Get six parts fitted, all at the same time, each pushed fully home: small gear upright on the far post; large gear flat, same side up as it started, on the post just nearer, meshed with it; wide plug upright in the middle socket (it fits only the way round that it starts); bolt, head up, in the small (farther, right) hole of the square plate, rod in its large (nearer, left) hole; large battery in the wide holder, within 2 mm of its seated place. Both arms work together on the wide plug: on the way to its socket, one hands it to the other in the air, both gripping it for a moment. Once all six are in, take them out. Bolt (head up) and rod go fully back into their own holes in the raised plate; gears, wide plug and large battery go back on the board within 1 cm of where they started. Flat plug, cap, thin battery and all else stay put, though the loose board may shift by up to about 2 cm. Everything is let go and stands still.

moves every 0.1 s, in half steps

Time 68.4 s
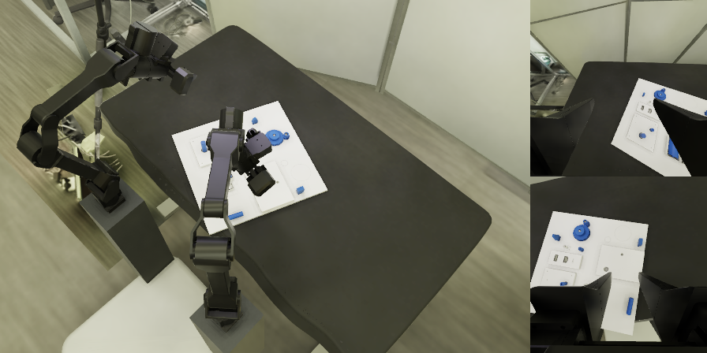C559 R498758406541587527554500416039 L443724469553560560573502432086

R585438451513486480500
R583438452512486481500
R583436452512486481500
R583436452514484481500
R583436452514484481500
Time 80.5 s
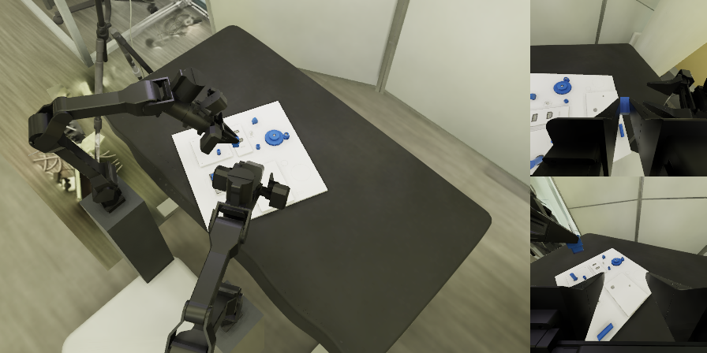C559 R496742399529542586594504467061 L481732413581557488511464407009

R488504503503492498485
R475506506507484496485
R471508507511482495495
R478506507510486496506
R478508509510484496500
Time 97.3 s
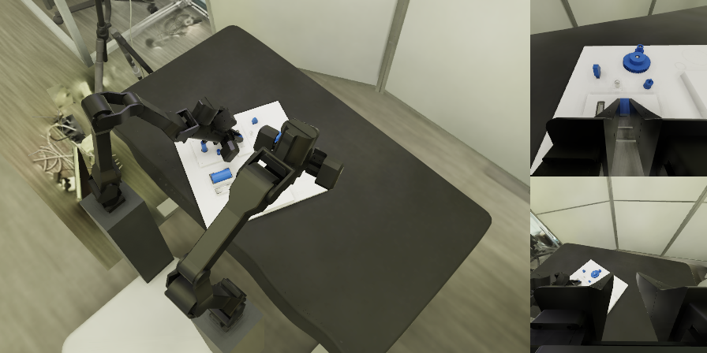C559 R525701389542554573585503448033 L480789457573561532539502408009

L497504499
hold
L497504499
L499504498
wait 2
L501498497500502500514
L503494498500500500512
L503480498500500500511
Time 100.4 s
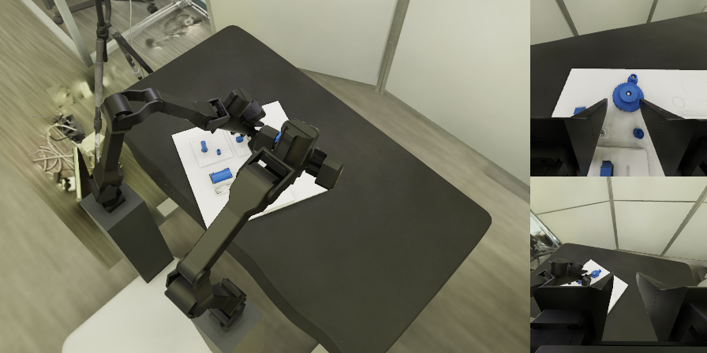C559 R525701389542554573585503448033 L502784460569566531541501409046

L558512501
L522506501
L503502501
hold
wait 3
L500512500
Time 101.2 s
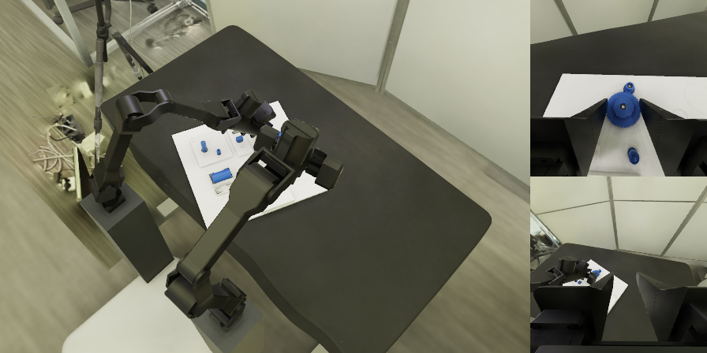C559 R525701389542554573585503448033 L507786460567567531541501409046

L502520499
L500520500
L500516500
L502510499498498501460
L500504500498498501460
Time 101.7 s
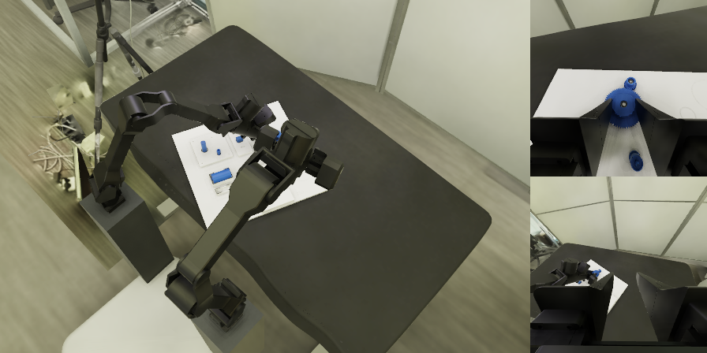C559 R525701389542554573585503448033 L507790460567567531542501409030

L500500500500500500469
L500500500500502500472
L500500500500500500472
L502500499500500500472
L500496500
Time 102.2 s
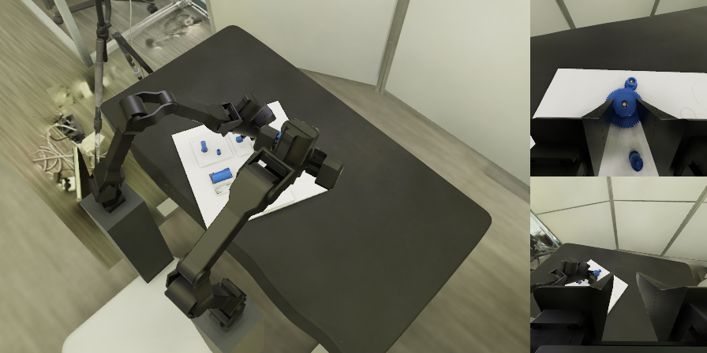C559 R525701389542554573585503448033 L507790460567567531542501409028

L498492504
L499490506
L499488503
L500488500
L500488500
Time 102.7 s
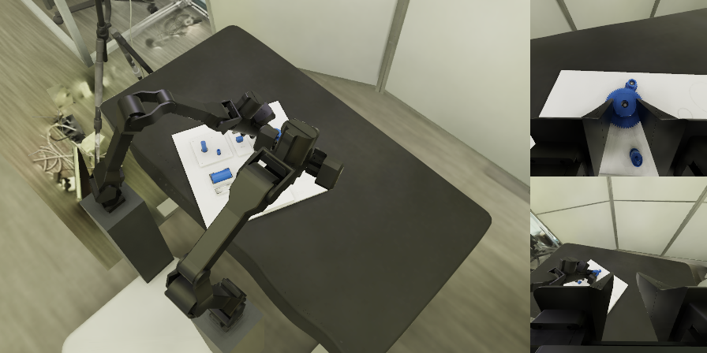C559 R525701389542554573585503448033 L507787461567568531542501409028

L500486500
L500488500
L502486499
L502486499
L501484502
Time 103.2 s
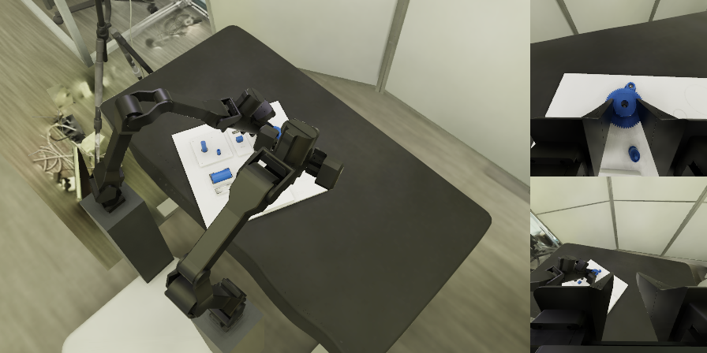C559 R525701389542554573585503448033 L507785461567568531542501409028

L501482502
L507468489500502500490
L515452472500506500490
L512464478
L506486494
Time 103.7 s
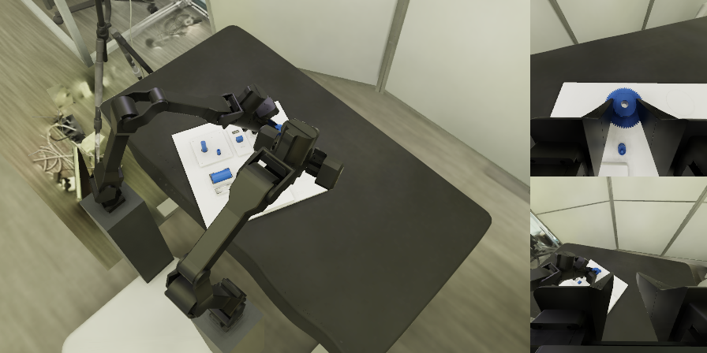C559 R525701389542554573585503448033 L509777457568568529539500408028

hold
hold
hold
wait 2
L527510468500508500490
L584532390499528498490
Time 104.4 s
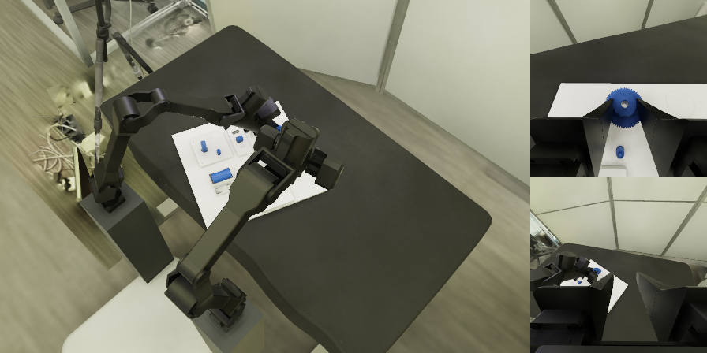C559 R525701389542554573585503448033 L513779453568568527536501407028

L620554320501542497490
L596554333502536499490
L543528418500518500490
L509504487
L499498510
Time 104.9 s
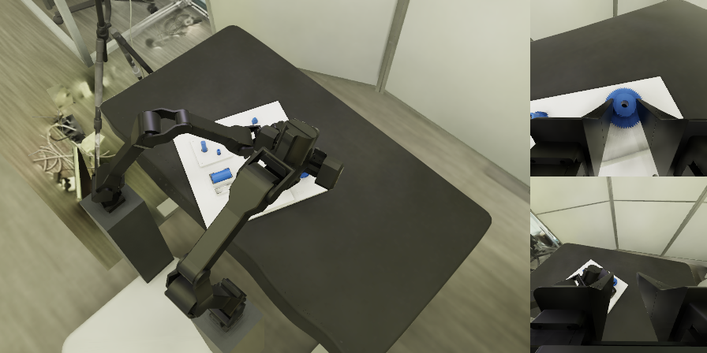C559 R525701389542554573585503448033 L528787429573567513517500402028

L500498500
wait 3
L499506498
L500512496
L500514496
L501512497
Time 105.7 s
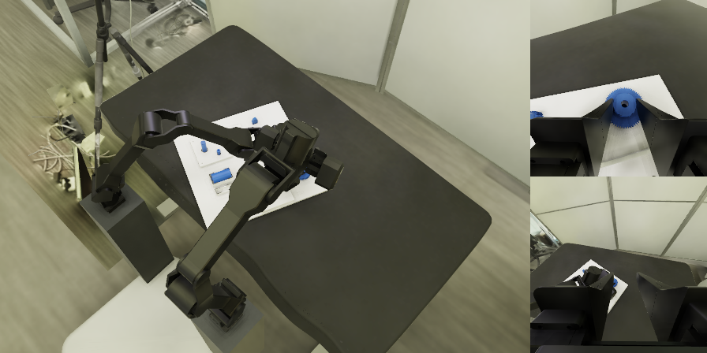C559 R525701389542554573585503448033 L528789428573567512517500401028

L501506497500500500514
L500502500500500500512
L499502503500500500511
hold
hold
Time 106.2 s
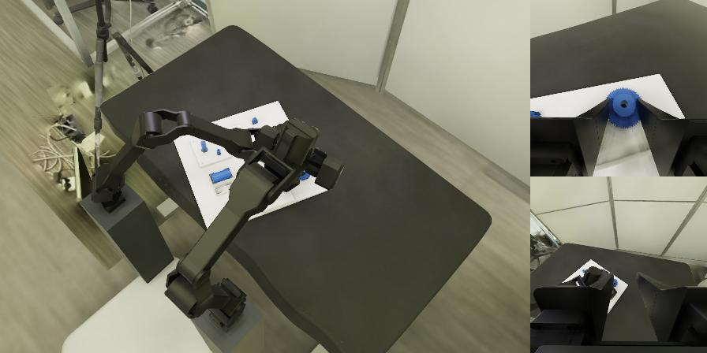C559 R525701389542554573585503448033 L528789428573567512517500401037

hold
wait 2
L499490498
L499482498
L500482500
L503484501
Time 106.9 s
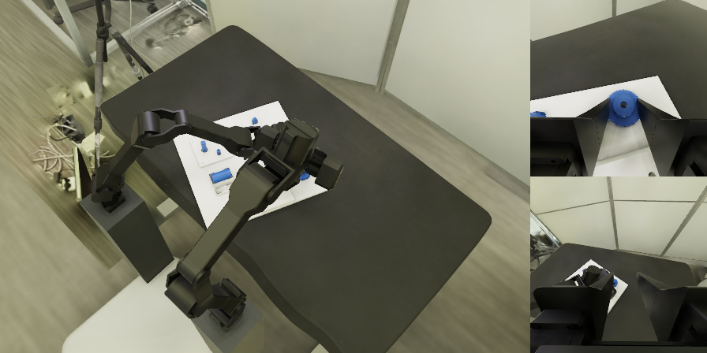C559 R525701389542554573585503448033 L528787428573567512517500401037

L495472515500496500500
L490454530500494500500
L494464525
L498486508
hold
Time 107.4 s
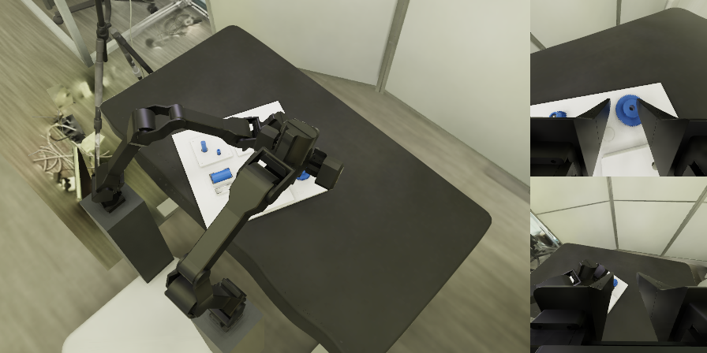C559 R525701389542554573585503448033 L527781431572567514519500402037

hold
hold
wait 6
L492504540500492500500
L469522624500474500500
L445532686500462500500
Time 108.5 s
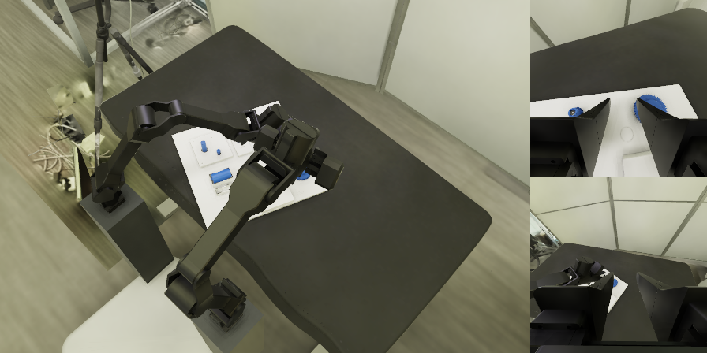C559 R525701389542554573585503448033 L523783446571567522529500404037

L444530663500466500500
L472514575500484500500
L496504509
L501500494
hold
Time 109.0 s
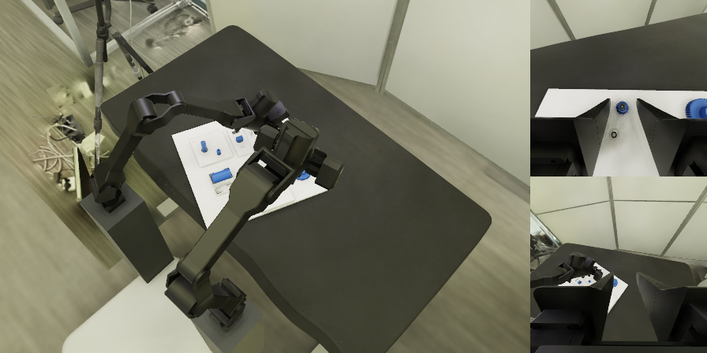C559 R525701389542554573585503448033 L517786461567567530540501408037

hold
hold
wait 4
L502508499500500500492
L502516499500500500492
L501522497501500502495
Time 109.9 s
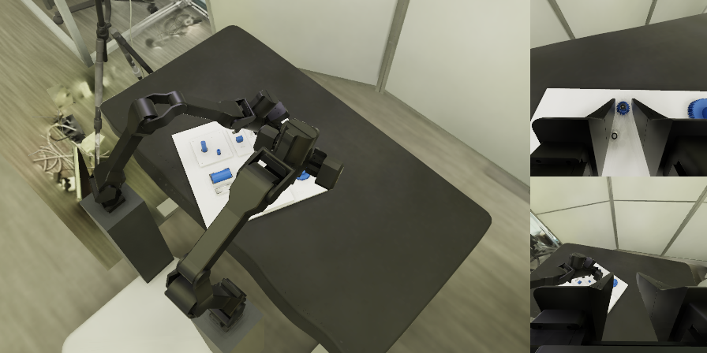C559 R525701389542554573585503448033 L518788461568567530540501408027

L500520500501500502506
L500510500500500500469
L498506501500500500469
L500502500500500500485
L501504497498500501489
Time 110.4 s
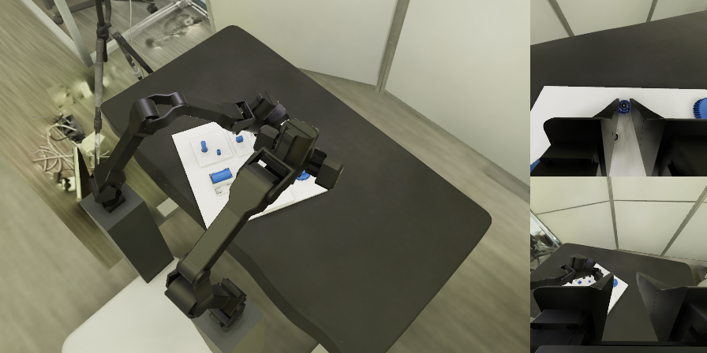C559 R525701389542554573585503448033 L517789461568567531540501408012

L500502500498500501489
L500502500500500500489
L500496500
L498494504
L498492501
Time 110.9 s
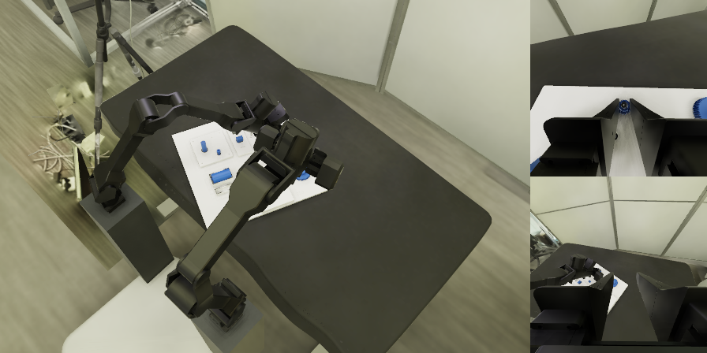C559 R525701389542554573585503448033 L517789461567567530540501408012

L500488500
L500488500
L500486500
L502486499
L502486499
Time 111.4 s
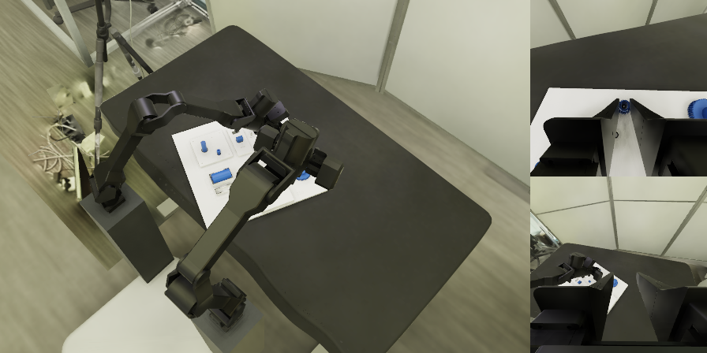C559 R525701389542554573585503448033 L517787461567567530540501409012

L500486500
L500486500
L499480491500502500490
L498472482
L498480489
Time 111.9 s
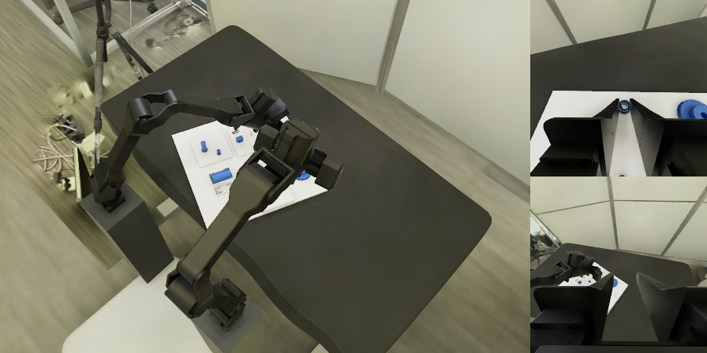C559 R525701389542554573585503448033 L517782459568567529539501408012

L498494497
hold
hold
hold
hold
L501508471500506500490
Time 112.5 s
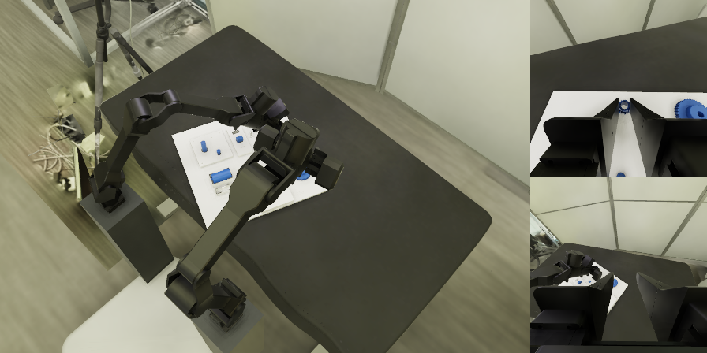C559 R525701389542554573585503448033 L517782459568567529539501408012

L501522407500518500490
L491540359501528502490
L487534378500524500490
L491516444500512500490
L498500489
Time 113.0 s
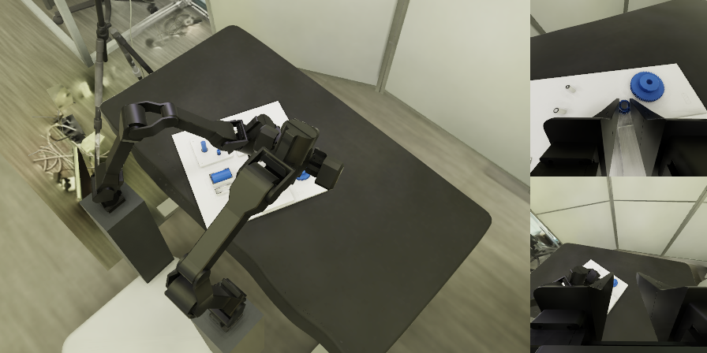C559 R525701389542554573585503448033 L515787436571567518524501403012

hold
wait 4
L500506500
L501514497
L501514497
L499514498
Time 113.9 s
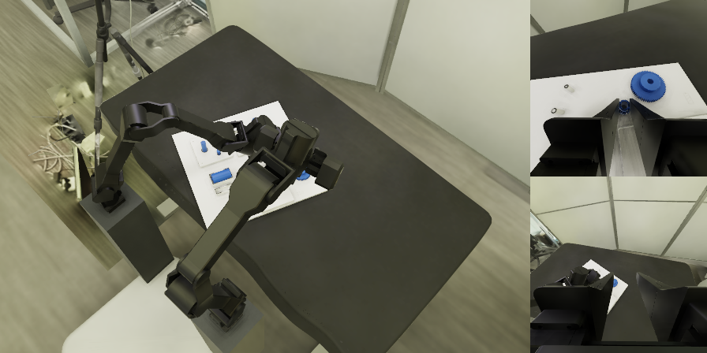C559 R525701389542554573585503448033 L516789436572567518524501403012

L498508501500500500514
L498504501500500500513
L500502500500500500512
hold
hold
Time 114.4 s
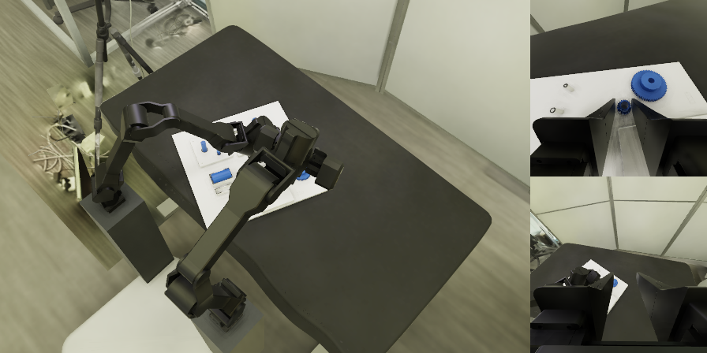C559 R525701389542554573585503448033 L516789436572567519524501403022

hold
hold
L498492501
L498482501
L500484500
L503490501
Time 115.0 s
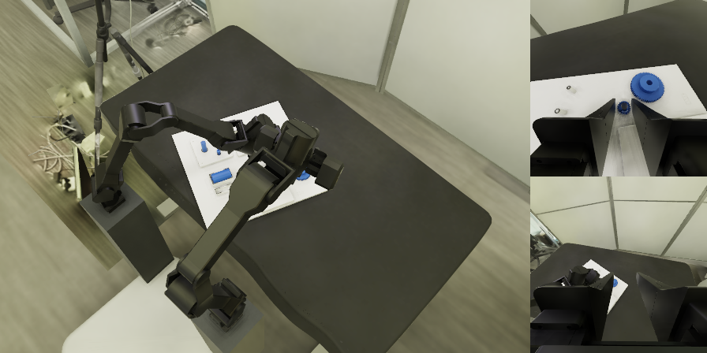C559 R525701389542554573585503448033 L516787436572567519524501403022

L487472506500498500500
L472454515500496500500
L479466511
L492490503
L500502496
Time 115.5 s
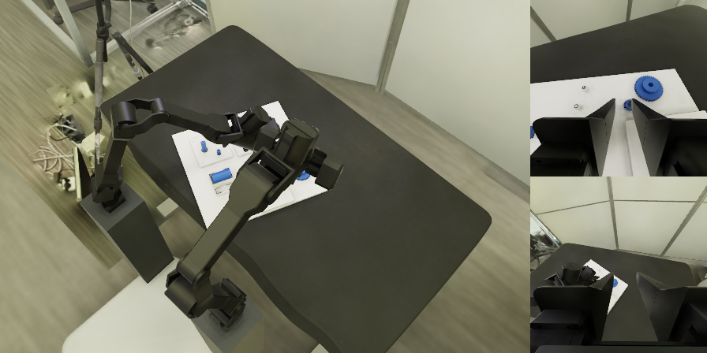C559 R525701389542554573585503448033 L512781438571567520526501404022

L499500498
hold
hold
L489502512501498497500
L454506539501494497500
L410514571502488496500
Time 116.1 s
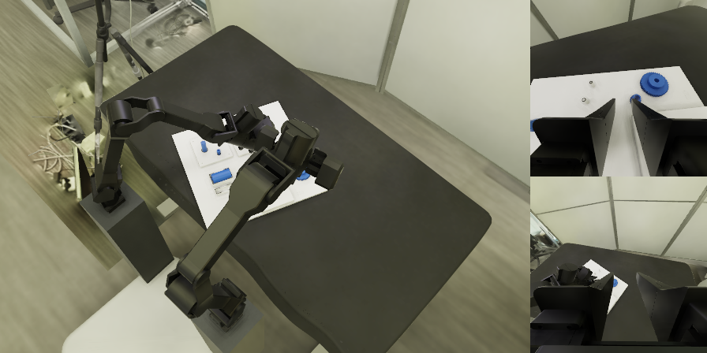C559 R525701389542554573585503448033 L506782443572566522529501404022

L380516583503486493500
L370520571503486493500
L381516552501486494500
L421510529502490496500
L469504510
